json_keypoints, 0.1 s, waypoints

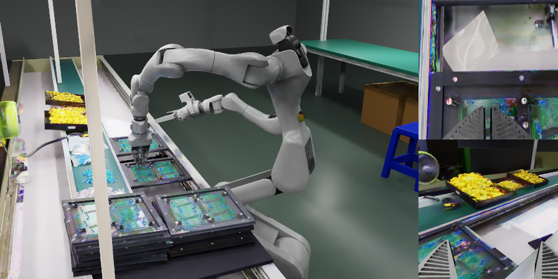R 512 -250 108, 94 -4 -33, -4 -100 2, 118. L 435 134 7, 14 -17 -97, -78 -63 0, 7. Base. Camera -538 1757 806, 34 -87 -34, -93 -36 0
{"right": {"points": [399.1, -245.0, 147.4, 514.9, -181.3, 106.6, 509.7, -318.7, 109.1]}, "left": {"points": [418.0, 154.4, 123.6, 424.6, 125.3, 6.6, 445.5, 142.4, 6.6]}, "base": [0.0, 0.0, 0.000]}

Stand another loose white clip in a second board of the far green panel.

{"right": {"points": [399.8, -244.9, 147.2, 515.3, -180.7, 106.4, 510.9, -318.2, 109.4]}, "left": {"points": [414.6, 160.9, 135.2, 424.2, 134.5, 18.1, 439.6, 147.2, 18.2]}, "base": [0.0, 0.0, 0.001]}
